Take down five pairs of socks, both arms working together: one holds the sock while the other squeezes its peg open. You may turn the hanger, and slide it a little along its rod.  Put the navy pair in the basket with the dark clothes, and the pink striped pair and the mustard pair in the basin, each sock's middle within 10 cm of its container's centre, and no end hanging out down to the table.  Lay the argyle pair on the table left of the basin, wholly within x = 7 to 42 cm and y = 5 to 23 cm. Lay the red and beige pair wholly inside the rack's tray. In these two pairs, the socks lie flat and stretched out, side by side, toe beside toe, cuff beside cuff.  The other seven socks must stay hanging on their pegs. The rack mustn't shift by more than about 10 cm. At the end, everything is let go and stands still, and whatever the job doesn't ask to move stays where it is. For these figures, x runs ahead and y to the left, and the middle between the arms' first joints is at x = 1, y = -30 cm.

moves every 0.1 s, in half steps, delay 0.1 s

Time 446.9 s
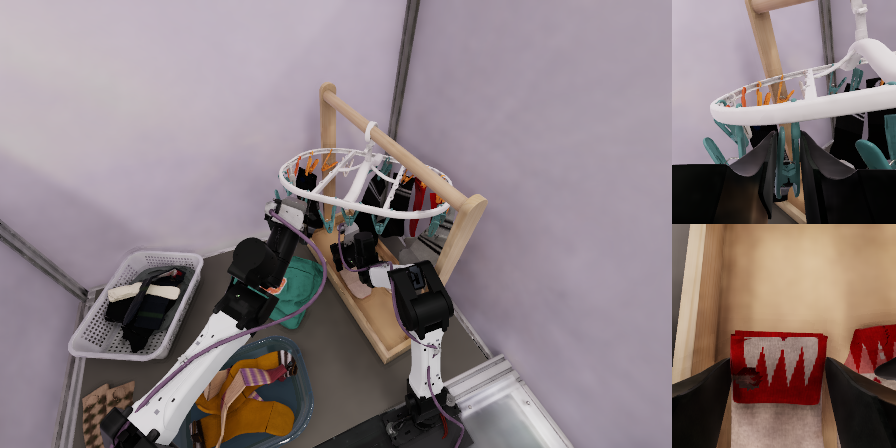C547 R508715415454546576586500552071 L486611373533467588594519472017

R503508497
R503506497
R503506499
R503504499
hold
hold
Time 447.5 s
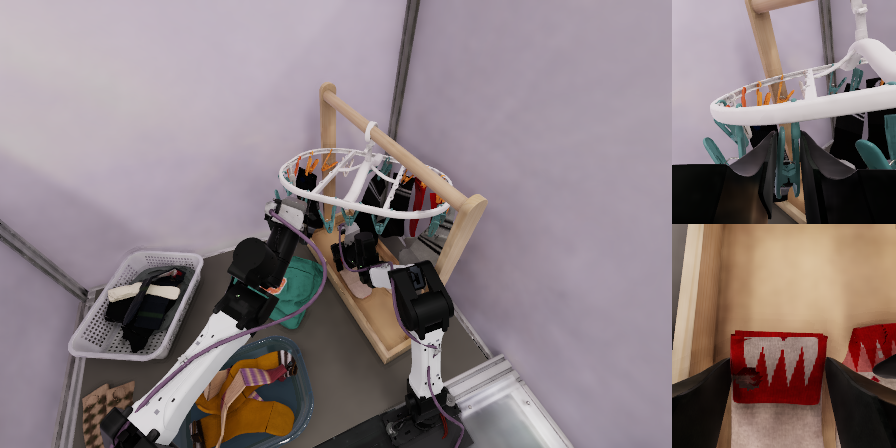C547 R509715415455546576586500551071 L486611373533467588594519472017

hold
hold
R498504499
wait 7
R500508494486500492500
R504514491470500483500
R505514489458500476500
R505508493455500473500
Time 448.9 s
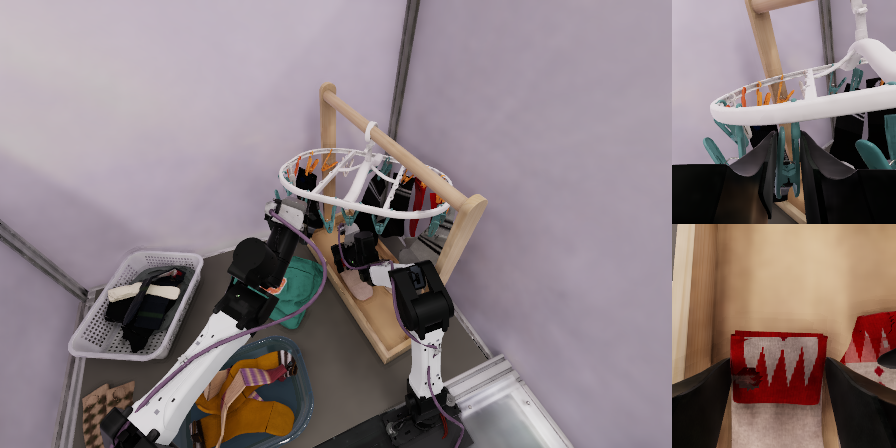C547 R510716414456555571586502551071 L486611373533467588594519472017

R511526483450500468500
R518552468442500463500
R518566458436498461500
R514562456434498460500
R512554455440496462500
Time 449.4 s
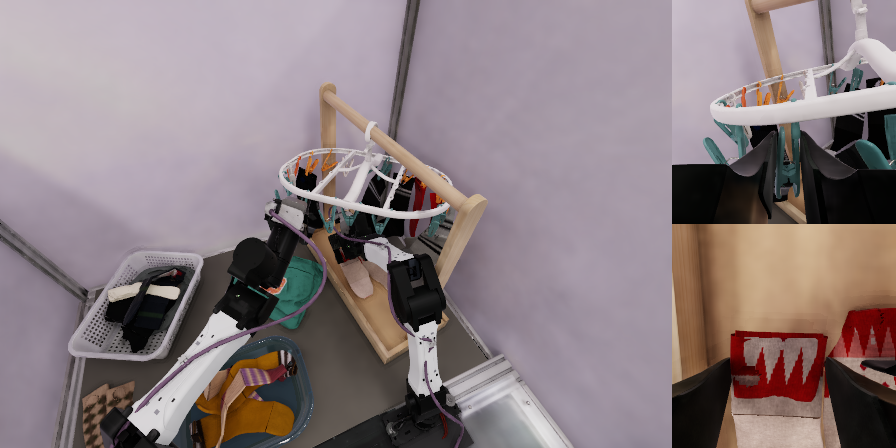C547 R511716416466575556587502550071 L486611373533467588594519472017

R515548454444496464500
R516544452450496468500
R515540454452496469500
R514536456452496469500
R512532460458496472500
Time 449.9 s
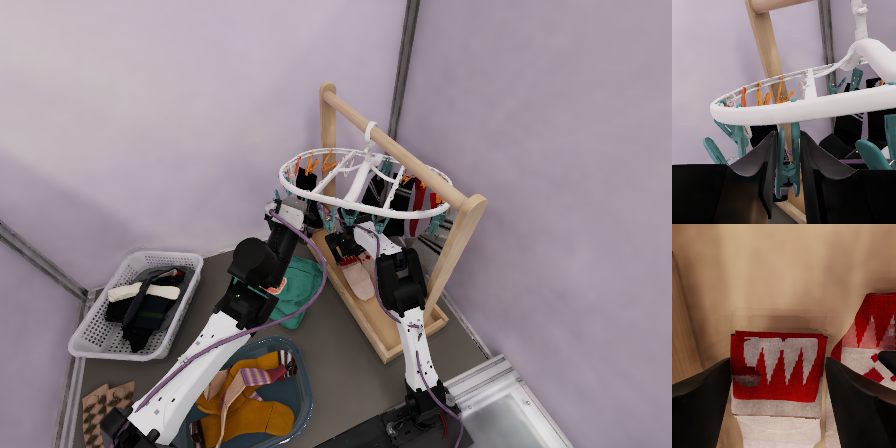C547 R511721414478591534587503549071 L486611373533467588594519472017

R512528460466496477515
R515522454473496482515
R512514462482496486513
R506508476489496491500
R502508486492496492500
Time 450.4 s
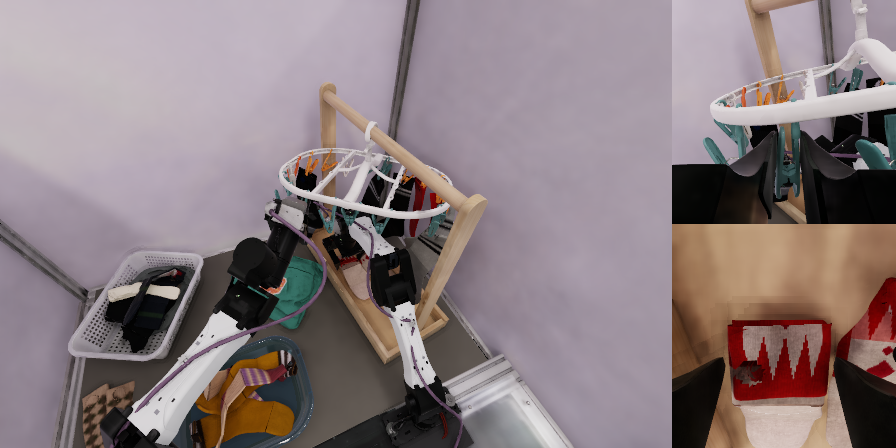C547 R513724411485597520587503549085 L486611373533467588594519472017

R500508489494496493500
R499508491496496494500
R499510491498496495500
R500508494
R503504499
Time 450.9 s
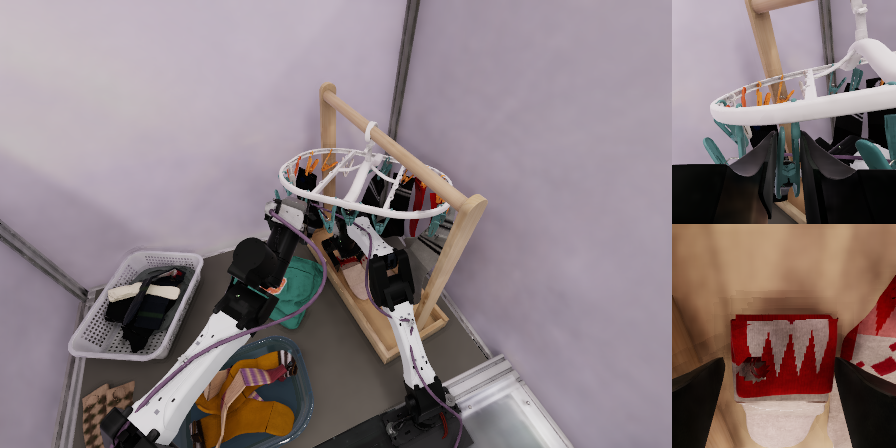C547 R512724409488598518586502551085 L486611373533467588594519472017

R503504499
R503504499
R503504499
R503504499
R503504499
hold
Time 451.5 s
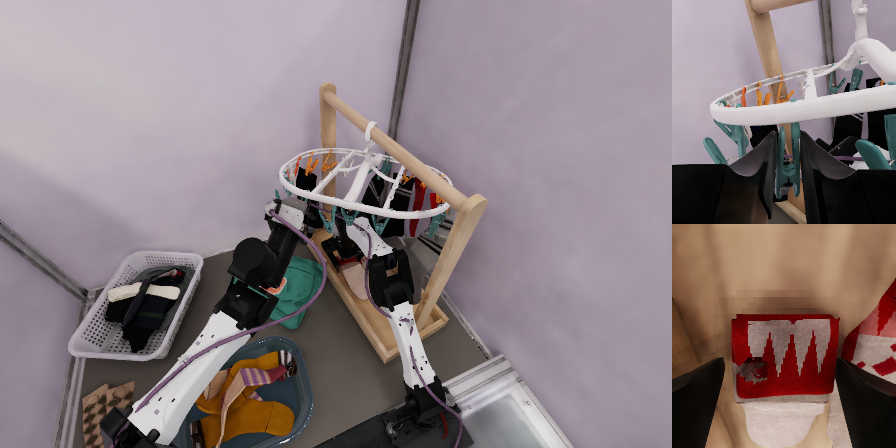C547 R513725409488598517586501551085 L486611373533467588594519472017

hold
R500496504
R500496504
R499496502
hold
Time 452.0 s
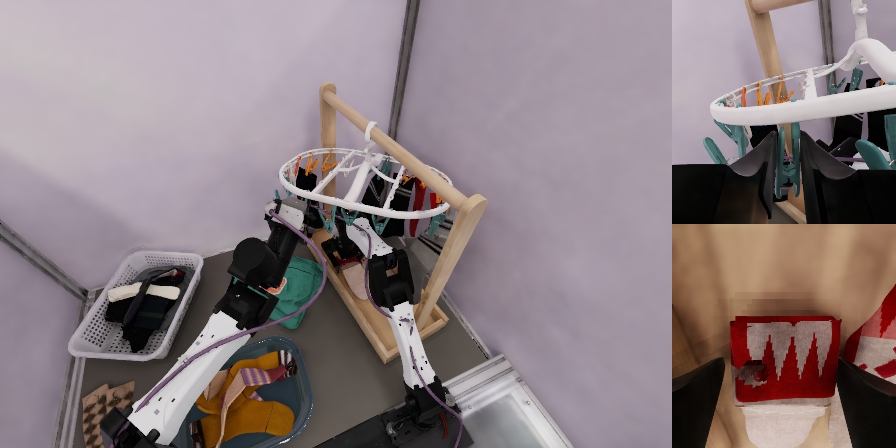C547 R513725409488598518586501551085 L486611373533467588594519472017

hold
R500496500
R500496500
R500496500
R500496500
R499494502
R499494502
R499494502
R499494502
R499494502
R499494502
R497494501
R497494501
R499494502
R499494502
R503492499503500503500
R504488495505500504500
R506484490508500506500
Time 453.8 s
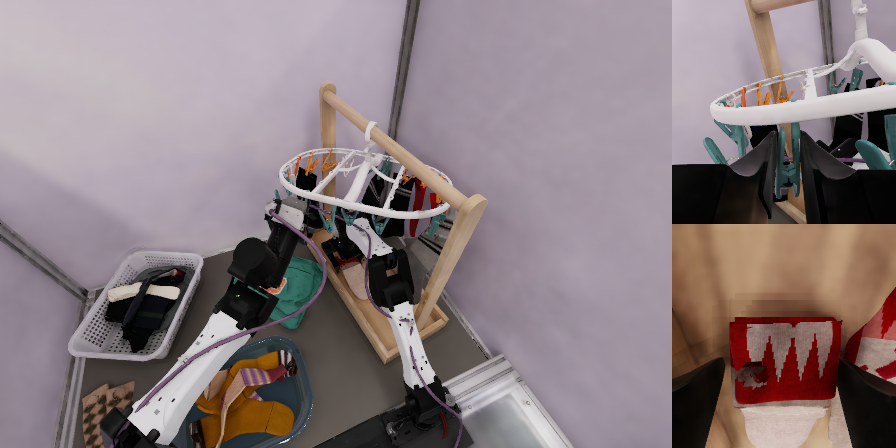C547 R513726408488598518586501551085 L486611373533467588594519472017

R505482489510500506500
R504482495514500508500
R504484500516500509500
R503494503512500507500
R501498507508500506500
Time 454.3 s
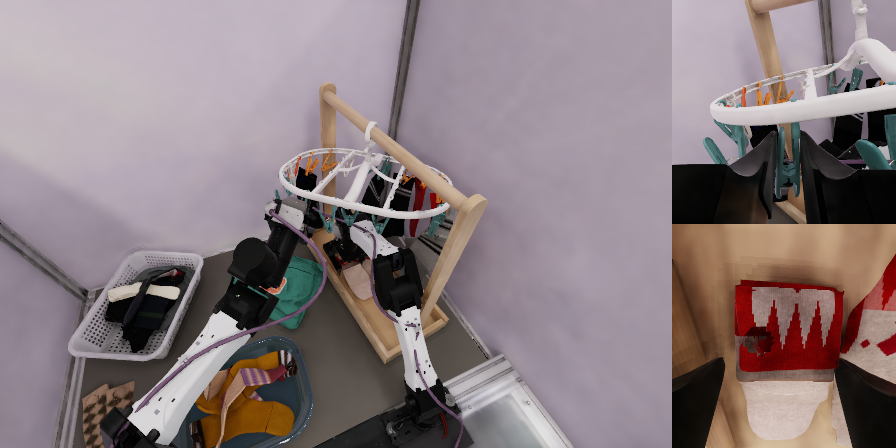C547 R514722405486596523586500551085 L486611373533467588594519472017

R499502513504500506495
R501506507502500505495
R503506503500500504492
R503506503501500503492
R502506501499500502492
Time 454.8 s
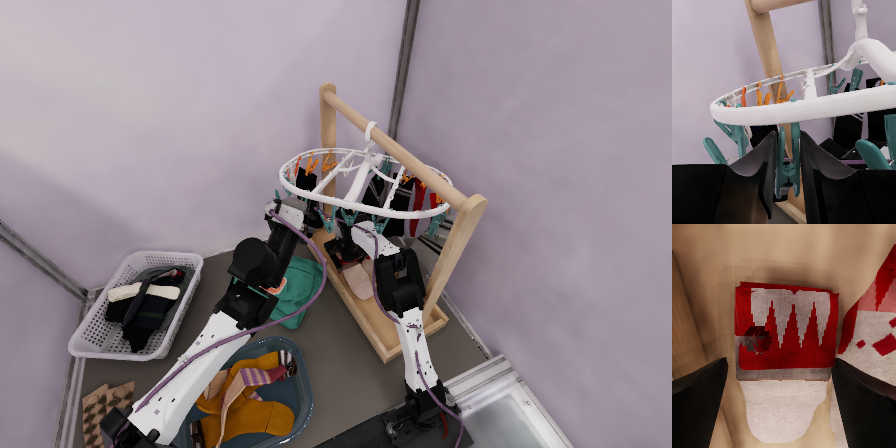C547 R514722407484596525586501551077 L486611373533467588594519472017

R501504498499498502492
R499502497499498502492
R501502498500500500492
R501500498500500500492
R500496500500500500492
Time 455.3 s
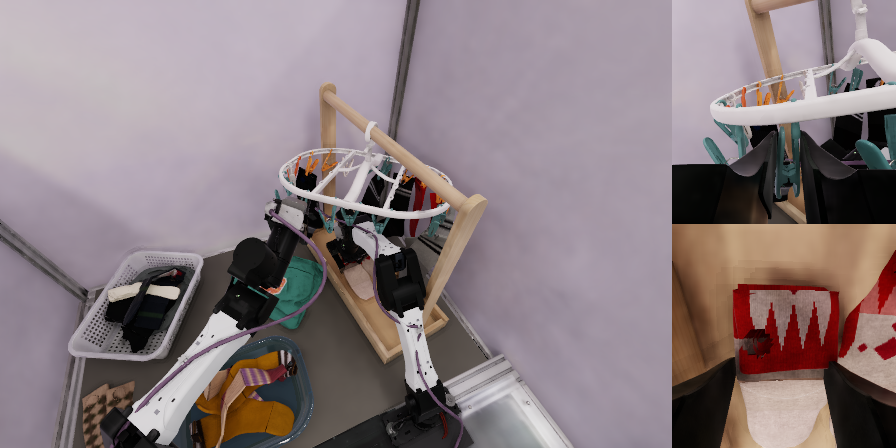C547 R514723406484596525586502551064 L486611373533467588594519472017

R500496500500500500492
R500496500500500500492
R500496500500500500492
R502496501500500500494
hold
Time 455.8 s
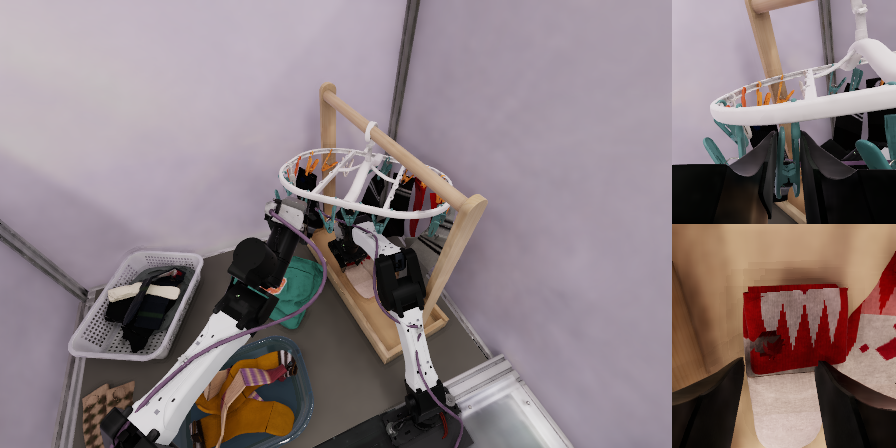C547 R514723406483595525586502551051 L486611373533467588594519472017

hold
hold
hold
hold
hold
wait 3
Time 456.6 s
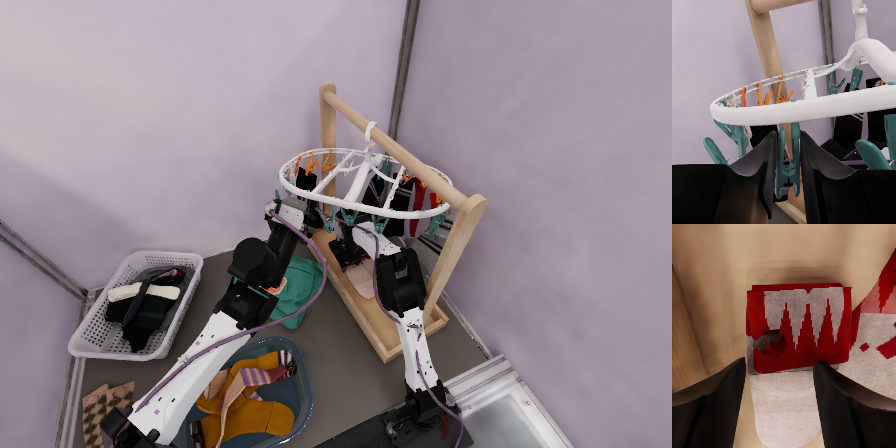C547 R514723406484596524586502551051 L486611373533467588594519472017

hold
R497480503
R497462503499500497500
R497446503
R497444501497500497500
R499456491492500494500
R502464484488500493500
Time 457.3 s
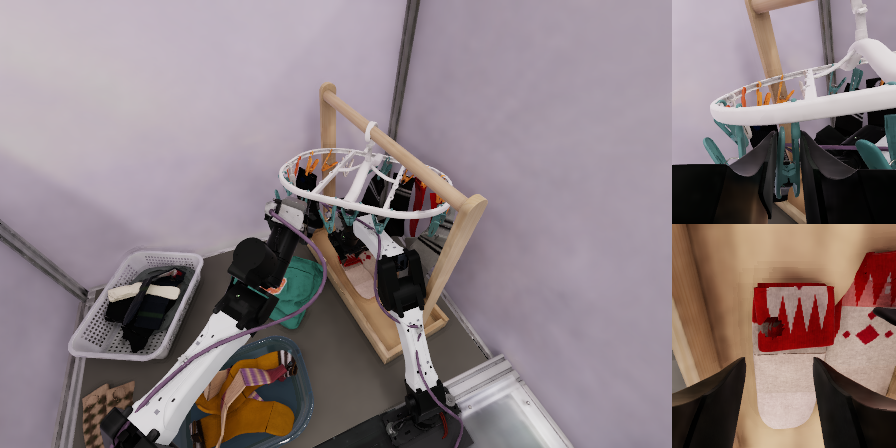C547 R514712408483595527586501551051 L486611373533467588594519472017

R502490484488500493500
R502524479484500491500
R503550477482500492500
R500552485483500493500
R499550493488500493500
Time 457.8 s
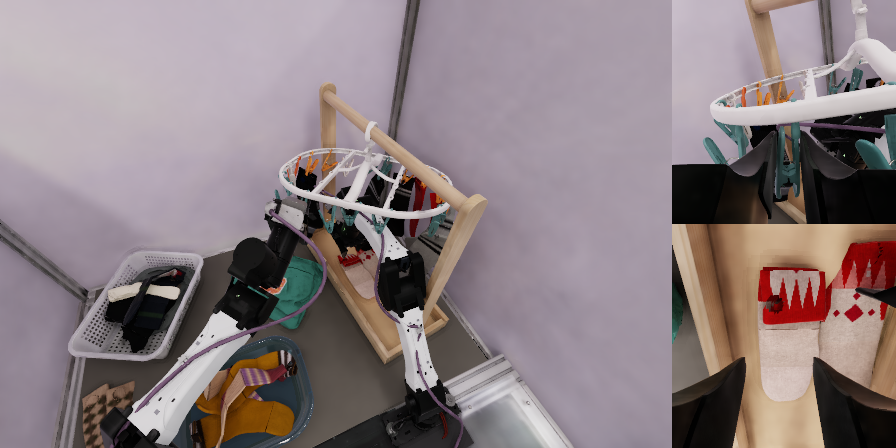C547 R514703407483595527586501551051 L486611373533467588594519472017

R498548495490500494500
R497542497492500494500
R499526497494502498500
R501510498
hold
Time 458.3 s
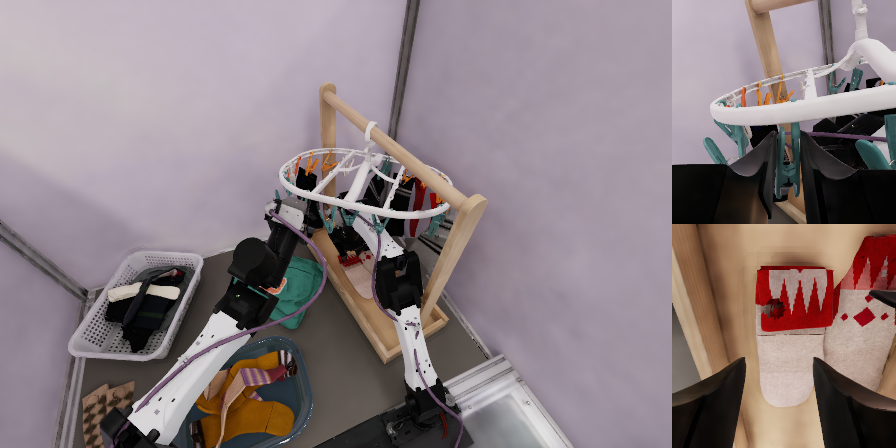C547 R514709407485596522586502551051 L486611373533467588594519472017

hold
hold
R504514502499502497517
R507528503497502497517
R511540505495502496531
R513554505493500495520
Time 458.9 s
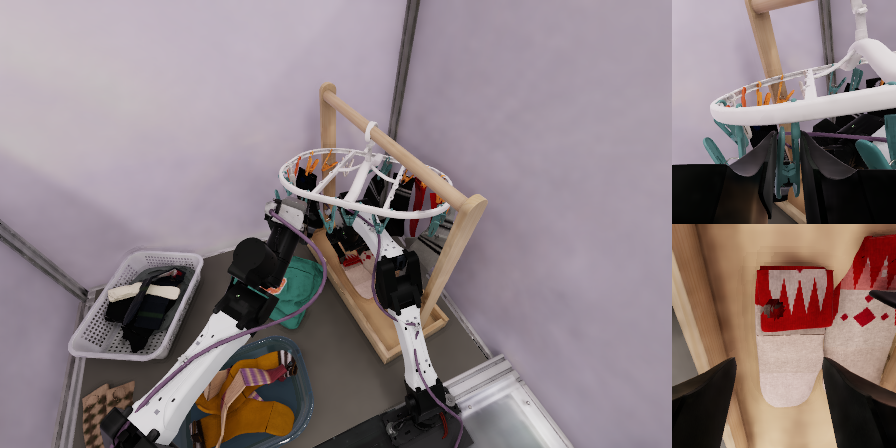C547 R514710407485596522586502551072 L486611373533467588594519472017

R509548504495500496514
R507534503
R507530503
R508534508
R508542506
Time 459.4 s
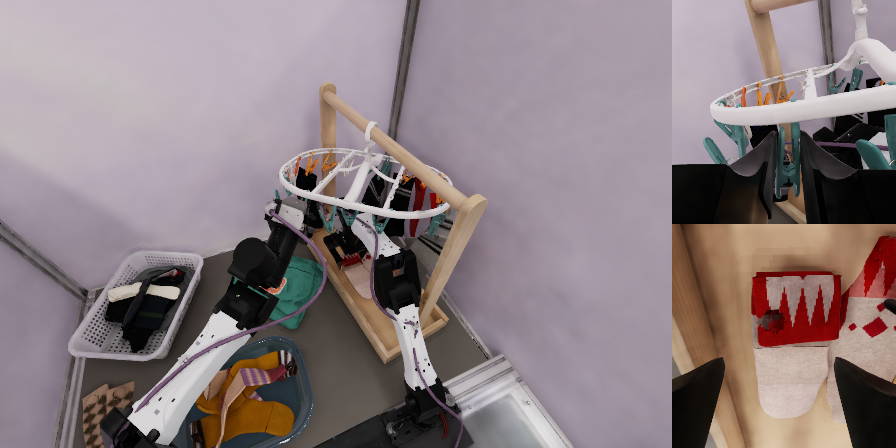C547 R515717406486597518586503551085 L486611373533467588594519472017

R507538509
R506526511
R506524511
R507524509
R507524509
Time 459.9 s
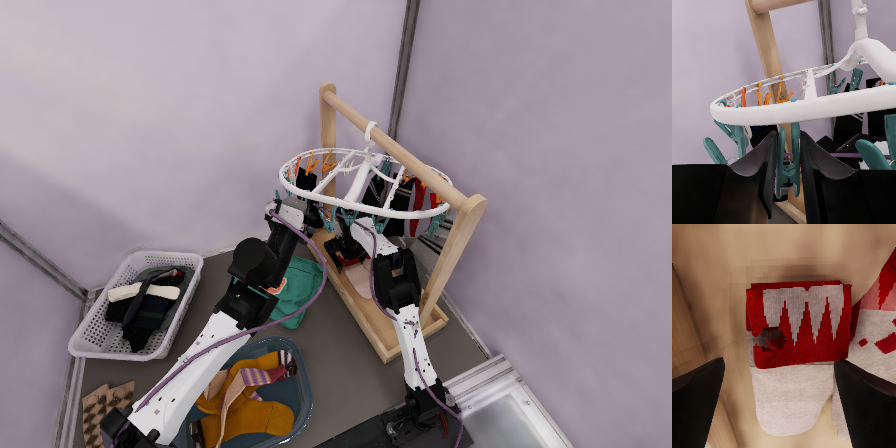C547 R515722406486597518586503551085 L486611373533467588594519472017

R507518509
R507512509
R508510506
R506512502508500501500
R501512498515500506500
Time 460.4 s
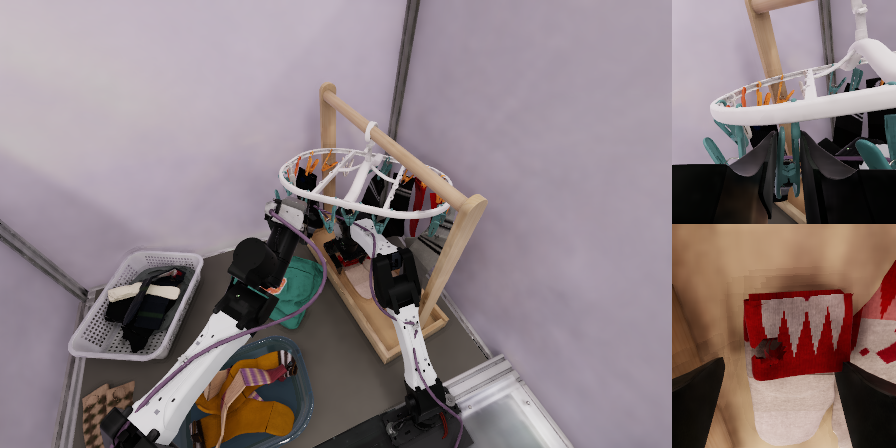C547 R514725407486597519586502551085 L486611373533467588594519472017

R497504497523500512500
R492498499528500516500
R491498501521500513500
R491500505511500509500
R491500505505500504500
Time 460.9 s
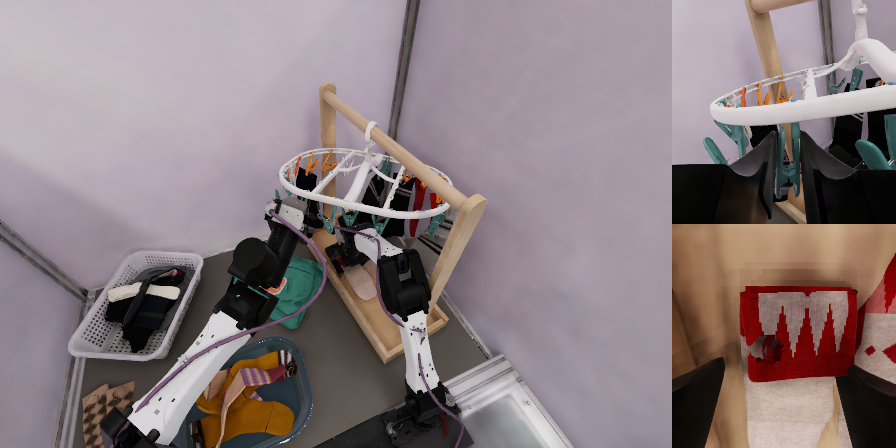C547 R515725405482593531586500551085 L486611373533467588594519472017

R491500505
R492500503
R493500501
R493500501
R496502500
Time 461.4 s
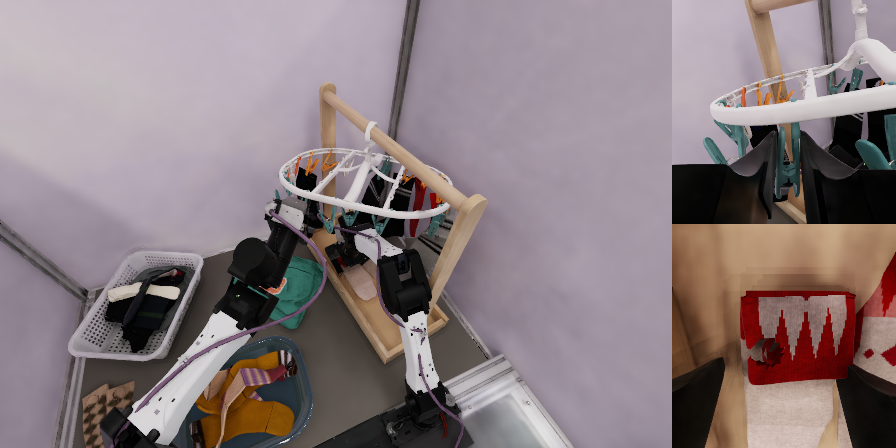C547 R514725406481593532586500551085 L486611373533467588594519472017

hold
hold
hold
hold
hold
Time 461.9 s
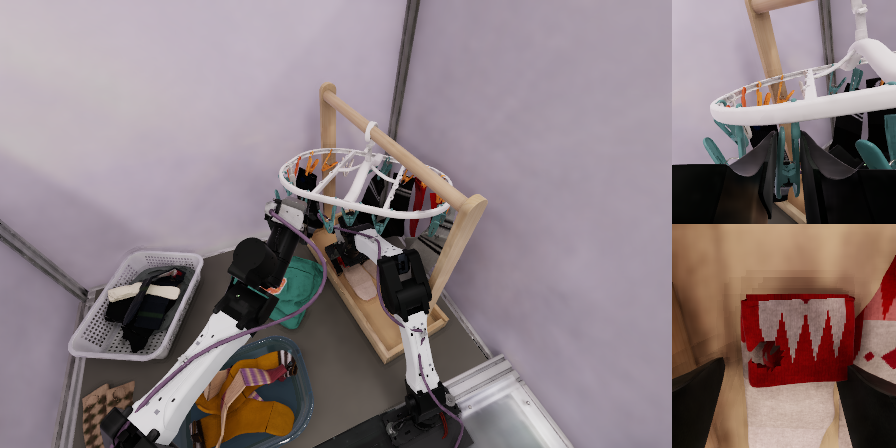C547 R514725407480592533586500551085 L486611373533467588594519472017

R503500499498500504495
R506500500496500505495
R504500500497500503492
R505500498497498503492
R503500497497498503492
R502500496497498503492
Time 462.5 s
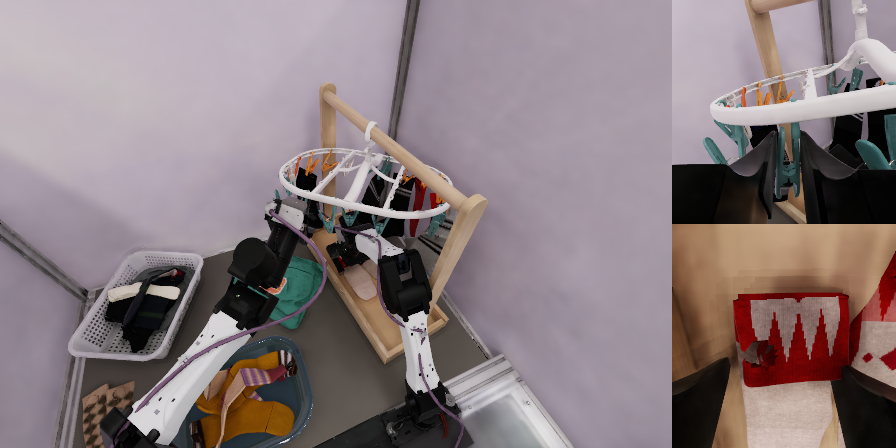C547 R514725407480592533586501550074 L486611373533467588594519472017

R500500496497498503492
R500500496497498501492
R499500493497498501492
R499500493497498501492
R499500493497498501495
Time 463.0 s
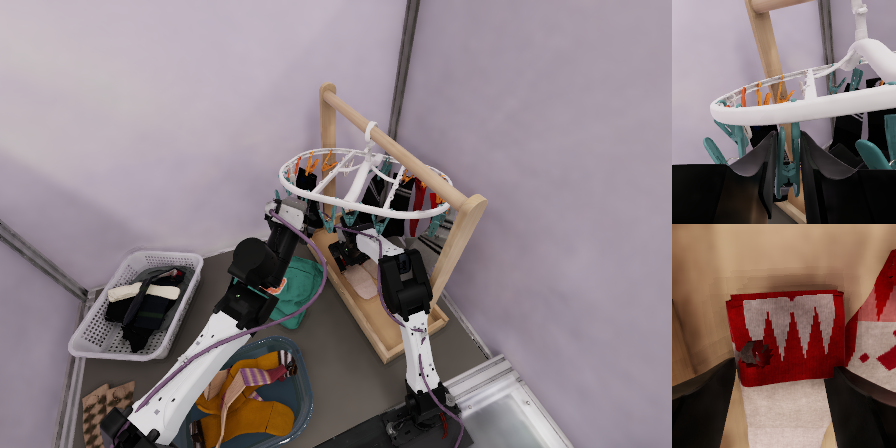C547 R515725407479592533586501550066 L486611373533467588594519472017

R499500493497498501495
R499502493497498501492
R499502493497498501495
R499502493496498500495
R499502493497498501506
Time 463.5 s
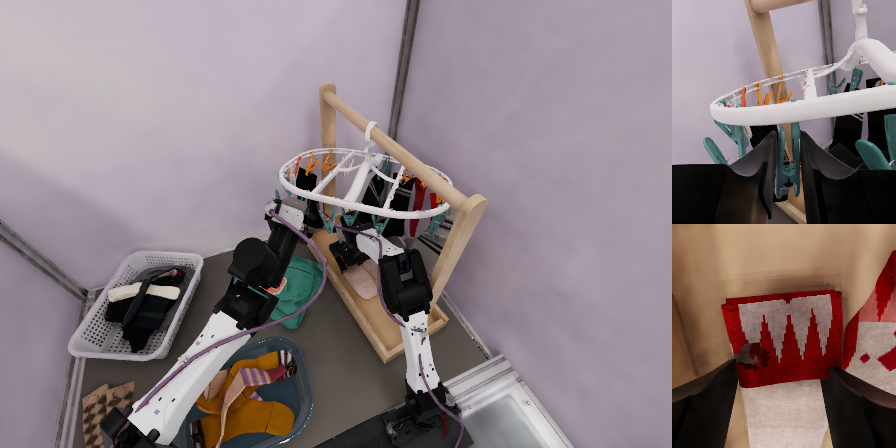C547 R515725407479592533586502550061 L486611373533467588594519472017

R499500493
R499502493
R499502493
R499502493
R499502493
R499502493
R500502494
R499502493
R499502493
R500502494
R498496495
R498490495496498498500
R498484495
R498478495494498498500
R499472497494498498500
R499468502
R500472511502498496507
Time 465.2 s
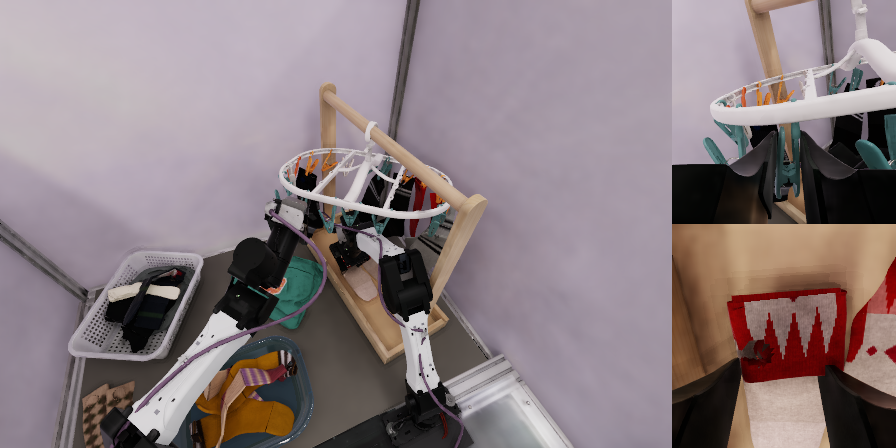C547 R514724405478593528586505551058 L486611373533467588594519472017

R500478515
R500482515506500496500
R500500500500500500514
R500500500
R502500501500500500496
